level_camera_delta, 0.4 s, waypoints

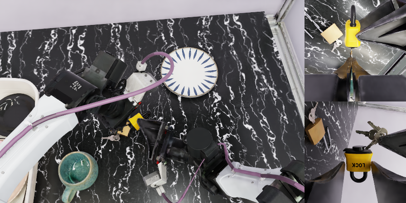R -34 712 248, -92 22 32, -24 -97 -1, 47. L -84 672 249, 40 90 17, 59 -10 -80, 3. Camera 847, -1 91 42, 100 1 0

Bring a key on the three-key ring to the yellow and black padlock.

R500498499501500501454 L502502498501501500497
